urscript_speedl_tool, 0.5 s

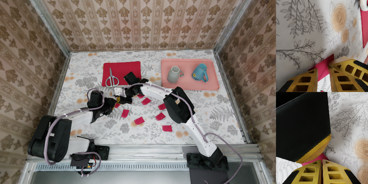R -144 835 413, -74 65 -18, -23 1 97, 0. L -169 829 393, 39 74 55, 44 -67 59, 14. Camera 851, -2 87 50, 100 2 0

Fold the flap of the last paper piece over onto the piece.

speedl(in_tool([0.029, 0.007, -0.032, 0.00, 0.00, 0.00]), a=5) # right
rq_move(255) # right
speedl(in_tool([-0.001, 0.003, -0.003, 0.00, 0.00, 0.01]), a=5) # left
rq_move(214) # left
